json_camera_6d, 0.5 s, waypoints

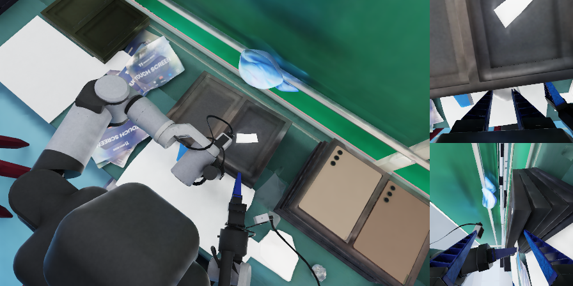R 78 118 898, 18 -94 29, 0 29 96, 103. L -11 82 959, 16 11 98, 76 62 -19, 42. Camera 1068, 0 -29 -96
{"right": {"position": [0.078, 0.118, 0.898], "rotation": [0.984, 0.170, -0.057, 0.004, 0.294, 0.956], "gripper": 0.103}, "left": {"position": [-0.011, 0.082, 0.959], "rotation": [0.628, -0.778, -0.015, 0.761, 0.619, -0.193], "gripper": 0.042}}

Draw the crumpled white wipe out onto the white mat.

{"right": {"position": [0.077, 0.115, 0.890], "rotation": [0.984, 0.169, -0.051, -0.001, 0.295, 0.955], "gripper": 0.103}, "left": {"position": [-0.011, 0.082, 0.959], "rotation": [0.628, -0.778, -0.015, 0.762, 0.618, -0.192], "gripper": 0.000}}
